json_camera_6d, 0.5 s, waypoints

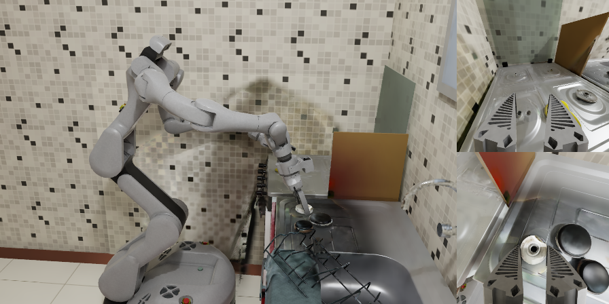R 307 227 1751, 36 85 39, 22 33 -92, 68. L 319 -3 2191, 84 50 -19, -38 32 -87, 84. Base. Camera 825, 0 -94 -34
{"right": {"position": [0.307, 0.227, 1.751], "rotation": [0.908, -0.413, 0.067, 0.219, 0.334, -0.917], "gripper": 0.068}, "left": {"position": [0.319, -0.003, 2.191], "rotation": [0.374, -0.804, -0.463, -0.384, 0.320, -0.866], "gripper": 0.084}, "base": [0.000, 0.000, 0.000]}

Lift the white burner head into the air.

{"right": {"position": [0.304, 0.209, 1.753], "rotation": [0.904, -0.420, 0.081, 0.239, 0.338, -0.910], "gripper": 0.063}, "left": {"position": [0.319, -0.003, 2.191], "rotation": [0.373, -0.803, -0.464, -0.384, 0.322, -0.865], "gripper": 0.085}, "base": [0.000, 0.000, 0.000]}
